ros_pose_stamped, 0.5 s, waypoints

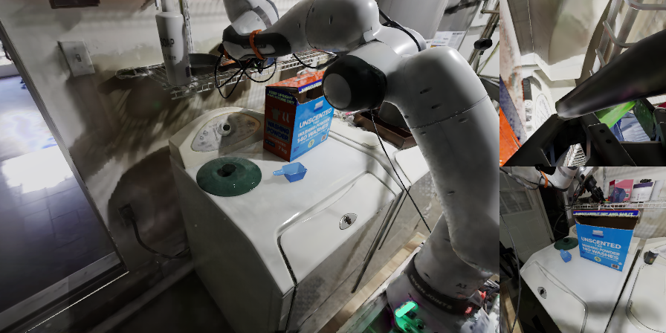R 837 -119 318, 35 -53 -77, 94 23 27, 43. Camera 13 518 566, 65 -48 -58, -59 -81 1
pose: {position: {x: 0.8370, y: -0.1188, z: 0.3185}, orientation: {x: 0.613, y: 0.714, z: -0.093, w: 0.324}}
gripper: {position: 0.0432}

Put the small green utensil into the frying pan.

pose: {position: {x: 0.8678, y: -0.0284, z: 0.3782}, orientation: {x: 0.337, y: 0.851, z: -0.043, w: 0.400}}
gripper: {position: 0.0045}
